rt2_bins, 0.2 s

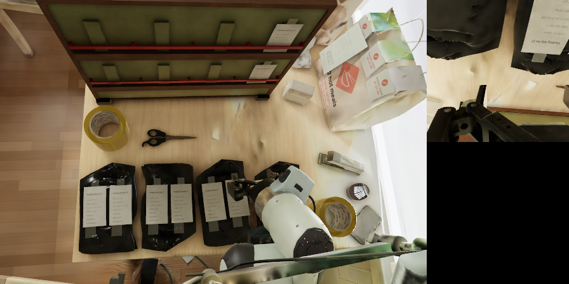R 620 -292 124, 48 12 -87, -32 95 -4, 87. Camera 469 -108 899, 28 -9 -96, 14 -98 13

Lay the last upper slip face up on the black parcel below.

0 128 128 128 127 127 127 0
